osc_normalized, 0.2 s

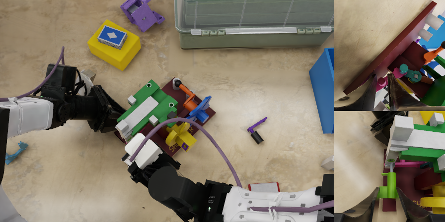R 201 63 84, 68 61 -41, 71 -69 15, 26. L 310 108 30, 20 -75 -63, 50 -47 72, 21. Camera 1 1 849, 38 1 -93, 0 -100 -1

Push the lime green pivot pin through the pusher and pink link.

[0.000, 0.000, 0.000, 0.000, 0.000, 0.000, 0.99, -0.015, -0.012, 0.000, -0.001, 0.013, -0.006, 0.53]
